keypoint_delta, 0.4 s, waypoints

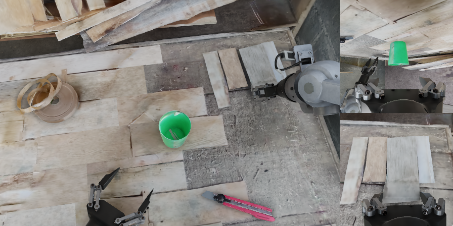R 276 834 454, -9 89 45, 98 0 21, 80. L -76 726 171, 51 26 82, -85 0 52, 89. Camera 857, 0 91 42, 100 0 0

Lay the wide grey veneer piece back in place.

R499512513516500504487500497 L500500500496500502504500498
